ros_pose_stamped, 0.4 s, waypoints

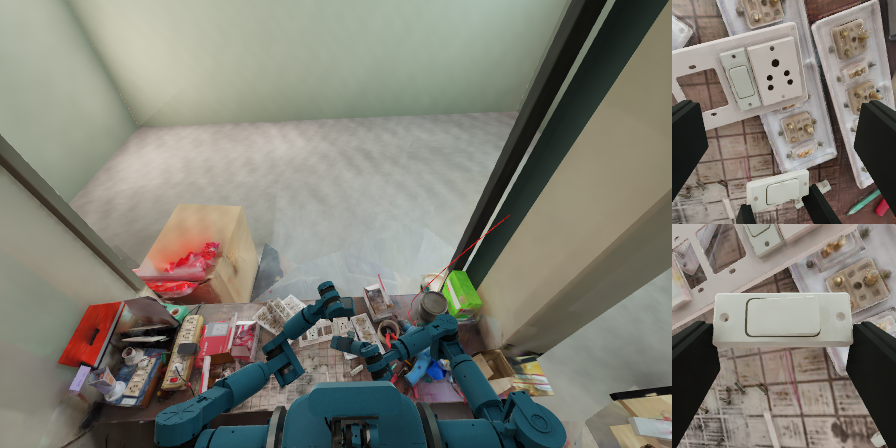R 362 11 102, 38 28 -88, -16 -92 -36, 56. L 455 19 151, 10 -15 -98, -2 -99 15, 66. Camera -60 22 1265, 69 0 -73, -2 -100 -2
right_pose: {position: {x: 0.3615, y: 0.0112, z: 0.1018}, orientation: {x: -0.963, y: 0.116, z: -0.179, w: 0.165}}
right_gripper: {position: 0.0562}
left_pose: {position: {x: 0.4550, y: 0.0191, z: 0.1513}, orientation: {x: 0.996, y: -0.005, z: 0.050, w: 0.076}}
left_gripper: {position: 0.0662}

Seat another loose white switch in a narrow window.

right_pose: {position: {x: 0.4129, y: -0.0194, z: 0.1172}, orientation: {x: -0.917, y: -0.219, z: -0.328, w: 0.066}}
right_gripper: {position: 0.0496}
left_pose: {position: {x: 0.4575, y: 0.0095, z: 0.1833}, orientation: {x: 0.944, y: 0.292, z: 0.005, w: 0.157}}
left_gripper: {position: 0.0661}
